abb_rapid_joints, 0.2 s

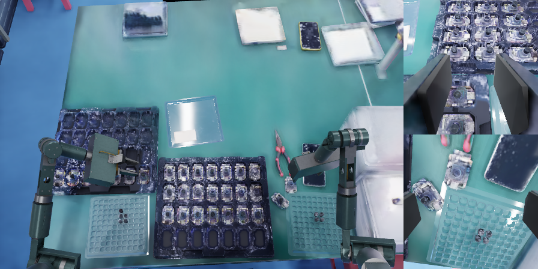R joints -69 72 95 -111 21 130 -10, 441 -399 136, 4 0 -100, 21 -98 1, 80. L joints -112 -91 102 -100 -53 102 59, 488 178 157, -2 -75 -66, -100 3 0, 31. Camera 31 -48 1245, 46 -1 -89, -5 -100 -2
T_ROB_R: MoveAbsJ [-68.8,71.6,94.9,-110.8,20.6,130.1,-9.7], vmax, fine, tool0;
T_ROB_R: g_MoveTo 80.0;
T_ROB_L: MoveAbsJ [-111.8,-90.6,102.3,-99.8,-52.9,102.0,58.6], vmax, fine, tool0;
T_ROB_L: g_MoveTo 31.2;

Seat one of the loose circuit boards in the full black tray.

T_ROB_R: MoveAbsJ [-65.2,67.3,85.9,-109.8,27.6,124.7,-19.6], vmax, fine, tool0;
T_ROB_L: g_MoveTo 31.4;
